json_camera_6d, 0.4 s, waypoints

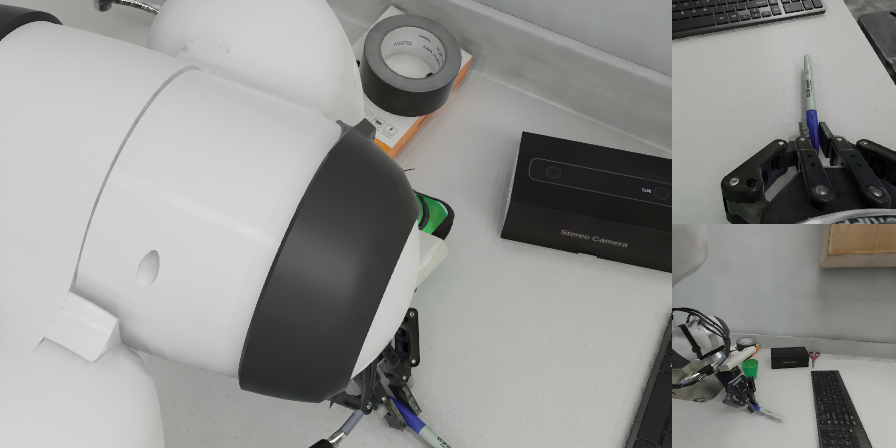R 64 186 943, 46 81 37, -68 59 -44, 14. Camera 916, 0 -55 -84
{"arm": {"position": [0.064, 0.186, 0.943], "rotation": [0.569, 0.046, -0.821, -0.681, 0.587, -0.438], "gripper": 0.014}}

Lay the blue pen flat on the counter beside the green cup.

{"arm": {"position": [0.071, 0.179, 0.956], "rotation": [0.550, 0.049, -0.834, -0.672, 0.618, -0.407], "gripper": 0.000}}
